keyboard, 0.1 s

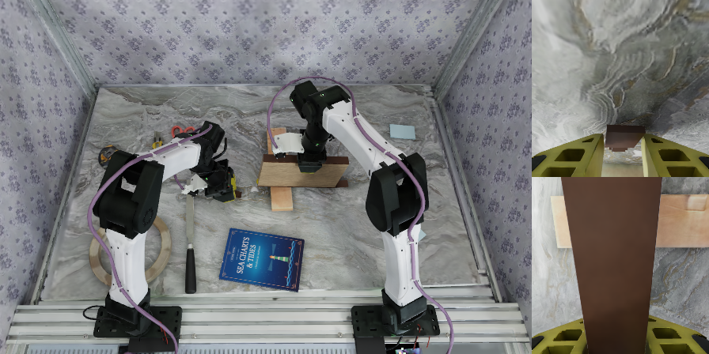R 102 844 518, -13 99 -1, -5 0 100, 22. L -95 953 491, 42 91 -4, -2 6 100, 22. Camera 971, 0 87 49, 100 0 0

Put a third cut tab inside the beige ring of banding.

R> x22 L> x22
